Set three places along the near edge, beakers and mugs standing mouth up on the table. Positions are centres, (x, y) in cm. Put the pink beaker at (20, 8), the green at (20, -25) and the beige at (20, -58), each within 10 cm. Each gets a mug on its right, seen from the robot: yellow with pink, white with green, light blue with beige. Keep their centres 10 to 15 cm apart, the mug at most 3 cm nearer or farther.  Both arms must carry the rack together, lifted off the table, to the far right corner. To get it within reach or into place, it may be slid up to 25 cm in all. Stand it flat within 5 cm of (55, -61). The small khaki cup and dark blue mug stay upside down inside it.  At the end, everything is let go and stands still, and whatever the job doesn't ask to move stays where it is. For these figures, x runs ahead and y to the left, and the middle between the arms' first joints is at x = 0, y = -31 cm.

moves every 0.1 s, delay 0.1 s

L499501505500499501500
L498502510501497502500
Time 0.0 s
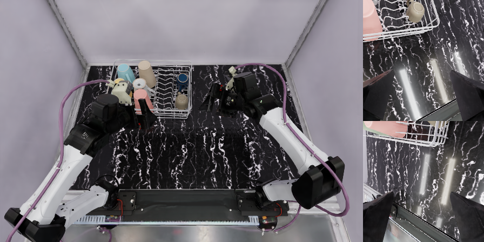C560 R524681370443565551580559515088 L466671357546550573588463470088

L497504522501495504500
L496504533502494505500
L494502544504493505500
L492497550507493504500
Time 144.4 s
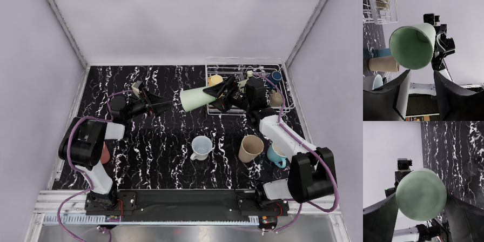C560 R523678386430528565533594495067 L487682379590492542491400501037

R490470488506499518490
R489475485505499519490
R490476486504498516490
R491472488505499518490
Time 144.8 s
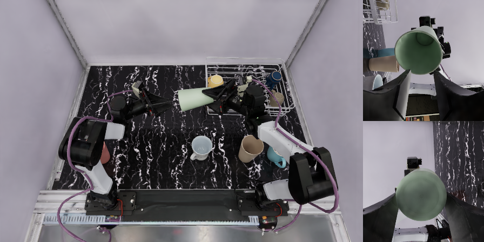C560 R521678384428519566521598495067 L487682379590492542491400501037

R493471490505500521490
R493475491505500518490
R494477493504499513490
R496477498504499508490
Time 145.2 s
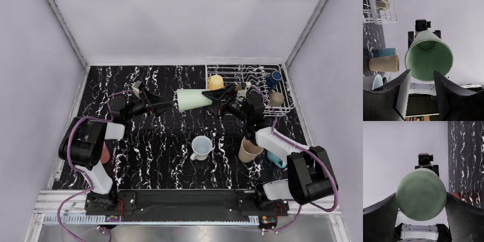C560 R520676381426507566506600496067 L487682379590492542491400501037

R497481498503500505490
R498486498501500503490
R498489498
R498489498
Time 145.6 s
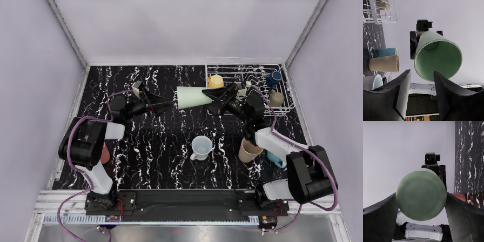C560 R519673381425503566502600498067 L487682379590492542491400501037

R498490499
R499490499
R500491500
R501492501
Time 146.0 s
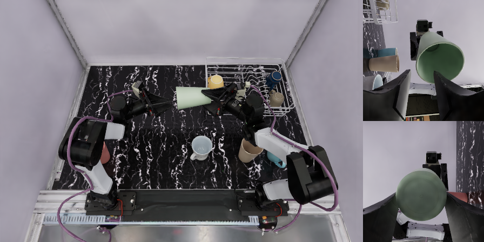C560 R519672380425503566501600498067 L487682379590492542491400501037

R500494501
R500498501
hold
R500503500
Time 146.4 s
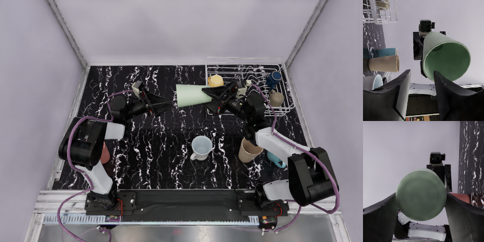C560 R519670381425501566501600499067 L487682379590492542491400501037

R500502500
hold
hold
hold
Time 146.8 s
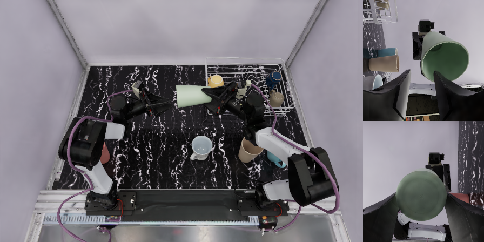C560 R519671381425502566501600498067 L487682379590492542491400501037

hold
L505499500500496500500
L510498500500493500500
L519497501500492500500
L522497503500492500500
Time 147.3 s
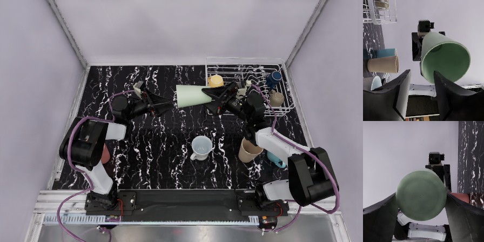C560 R519671381425502566501600498067 L490682379590491543490401501037

L522497504500492501500
L521496506501493501500
L515495508502494501500
L510495509502495501500
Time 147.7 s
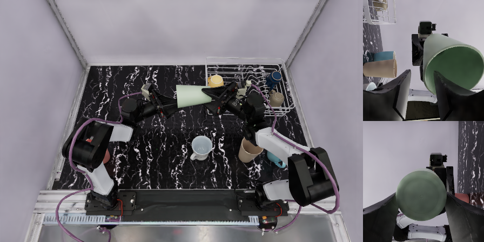C560 R519671381425502566501600498067 L498682378589491545489401502037

L503499508501495502462
L500503507500496502462
L499505505499496502476
L499501504502497502494
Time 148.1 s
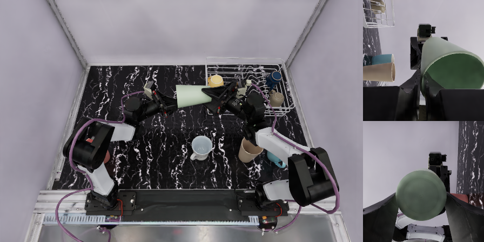C560 R519670381425501566502600501067 L500681379588491547489401502006

L498501504502497502495
L498501504502497502495
R500502500498500502522 L498501504502497502495
R500501500498500502522 L498500504502497502495
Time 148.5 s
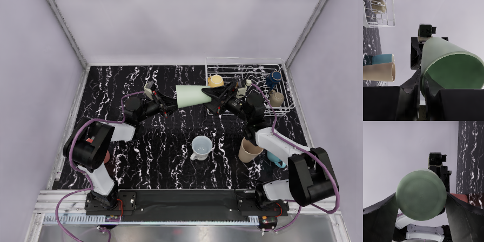C560 R519670381425501566502600501067 L501681379588492547489401503006

R500501500499500502521 L498500504503497501495
R500502500 L499497500
R500503500 L500495498
R500504500 L500495497
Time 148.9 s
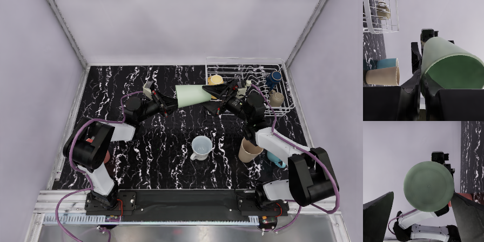C560 R519669381425500566499600498087 L500682381586493550492400500005

R500505500 L501495496
R507506501 L493495496
R514506502 L486496495
R525505502 L472497494
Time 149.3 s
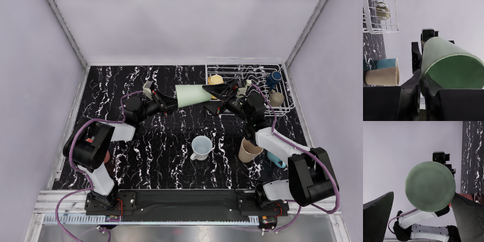C560 R519668381425499567498600500087 L500682381586492550492400499005

R534505502 L460498493
R528502500502497494500 L462499488499502505495
R517499498505494491500 L472498483498503510495
R506500502508490486500 L486500477497505517495
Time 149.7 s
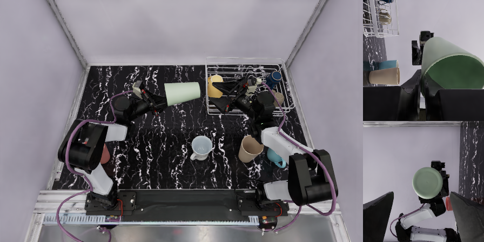C560 R529669384428499569500600501087 L489680382585493553492400498005

R502498510511489483500 L493509474495505523495
R503501519513489481500 L495519475492503527495
R505511525511490480500 L495523477491502529495
R505519526510490480500 L494525476490501531495
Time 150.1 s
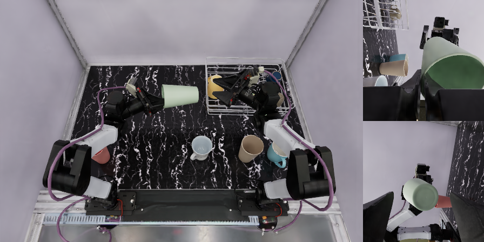C560 R530665388423500564513598515087 L486676376586506551510401495005

R505520525510490480500 L493526476490500531495
R506519525511490480500 L493527474489500532495
R507517524512490479500 L492527472489500532495
R507518524512490479500 L490526472490500532495
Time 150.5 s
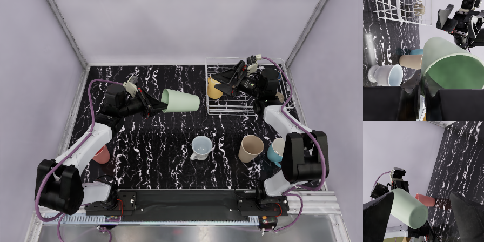C560 R531668398419506559528592529087 L485677371581530551536407498005

R508520524512490480500 L489524471491499532495
R508525524511490480500 L487522471491499532495
R508529524510490480500 L486519471492499531495
R509532524510490480500 L485517471493499531495
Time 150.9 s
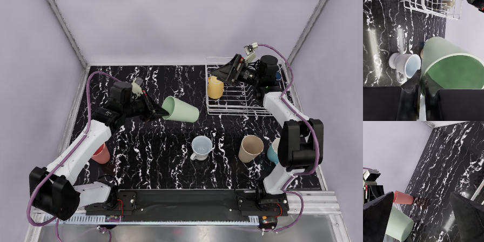C560 R532670407417513555542579545087 L485679364569553549560420502005

R509532523510490480500 L483516472493498531495
R510533523511489481500 L483518472493498532495
R510534522511489481500 L482520473493498532495
R510534522510489481500 L481530474493497532495
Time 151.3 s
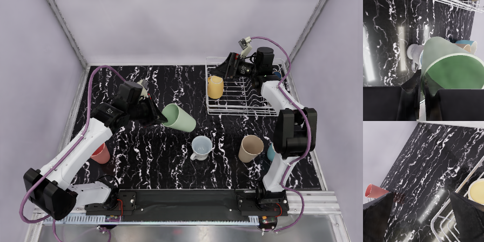C560 R533677417417521551551563558087 L483679357553569548579438502005

R510533521510490481500 L480540475492497533495
R509531518510490482500 L479548478492496533495
R509530514509491483500 L480549482493496532496
R508525507505493487500 L482537488495495524495
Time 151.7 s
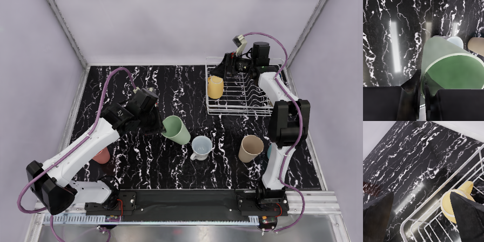C560 R535683425417528548556544570087 L482687350533583545592462502005

R508525504504494488500 L483536490496495522495
R507524503504495488500 L483535491496495521496
R507520502503495490500 L483534492495495519496
R506520501504495489500 L484536491494496517496
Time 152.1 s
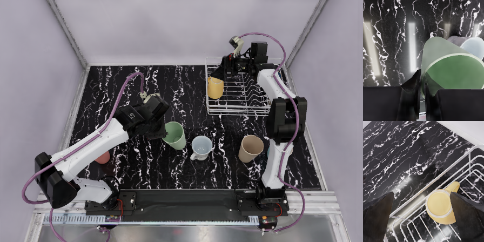C560 R536688428418534547556531577087 L481693348519587546597477503005

R504520499504495488500 L483533492494496514496
R503519498505495488500 L484530492495496512496
R502518497505494488500 L486528493496496510496
R500517496504494489500 L488526494496497508496
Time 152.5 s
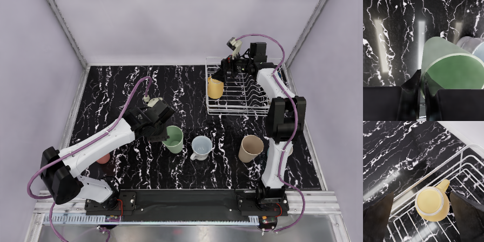C560 R538691430420538547556519580087 L479699347511589544599485504005

R500516495504494489500 L490524495497497506496
R499514495503495490500 L491521496497497505496
R499513495503495490500 L491521496497497505496
R499512495504494489500 L491520496497497505496
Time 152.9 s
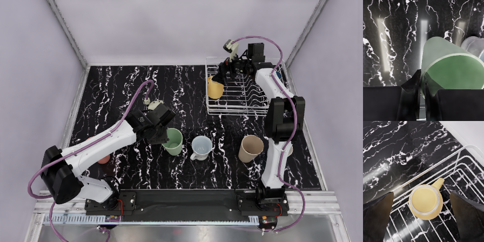C560 R538693430422542547554507584087 L479702347510589544599487504005

R500510494502495491500 L491518496497497505496
R500508494500496494500 L491516496497497506496
R500506494498497497500 L491515496497497506496
R500505494497498498500 L490514495497497506496
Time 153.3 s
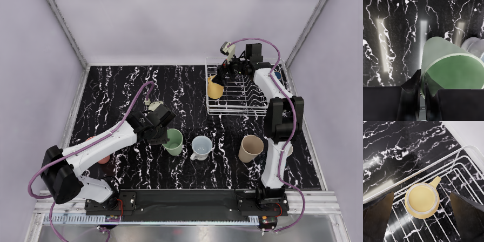C560 R538695430424545547552498585087 L479704347510589544599487505005

R499504494496498499500 L490514495497498506496
R499504494496499499500 L490514495496498506496
R499504495496499500500 L491513495497498505496
R499506495497499500500 L493509495497499504496
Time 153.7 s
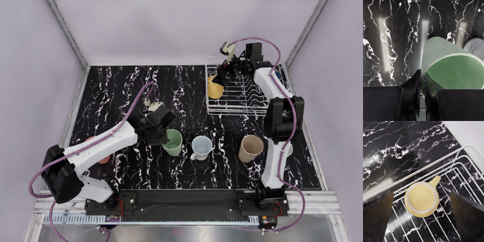C560 R538695429425547546551497586087 L478705347508590544599489506005

R499505497 L494505496498499503496
R499503498 L497501497
R498503499 L498500498
hold
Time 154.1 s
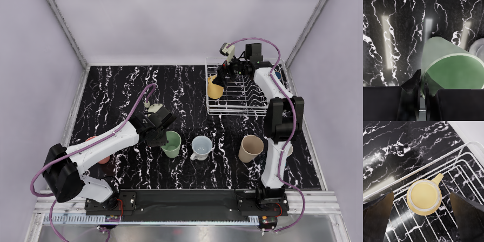C560 R538696428425548545551499586087 L477707346505591542599491507005

hold
hold
hold
hold
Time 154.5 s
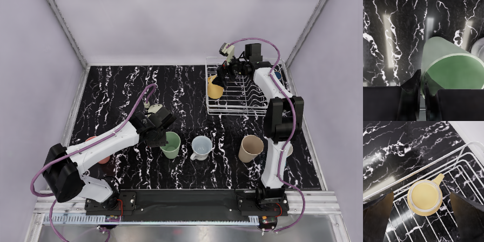C560 R538696428425548545551499586087 L476707346504591541599493507005

L501498501
L501498501
L501499501
L501498501
L501498501
L501498501
L501499501
